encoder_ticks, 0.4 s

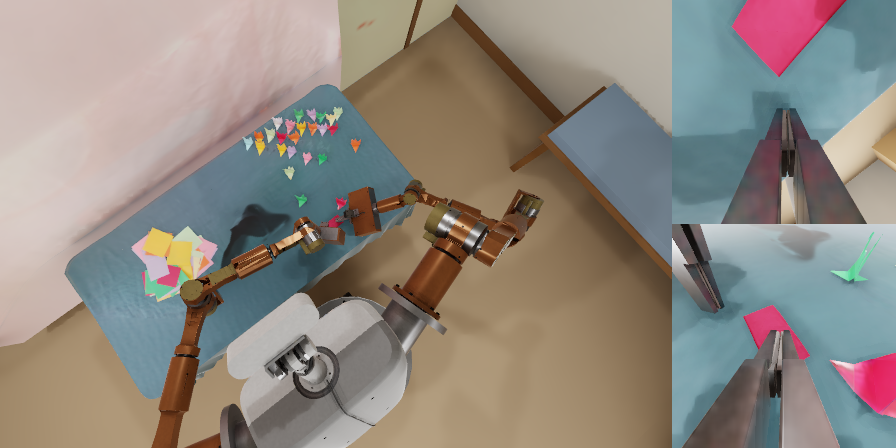R joints 101 -56 -91 -110 76 44 -53, 286 -284 23, 38 71 -59, 88 -47 0, 0. L joints -13 113 5 -56 -84 67 -51, 249 -205 22, -17 -17 -97, -67 -70 24, 0. Camera 89 -111 1269, 15 -12 -98, -61 -79 0
3192,1406,1014,802,2911,2547,1449,0,1906,3334,2100,1412,1089,2814,1468,0

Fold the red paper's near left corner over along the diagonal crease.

3191,1408,1017,803,2913,2544,1447,0,1899,3340,2110,1432,1067,2805,1484,0
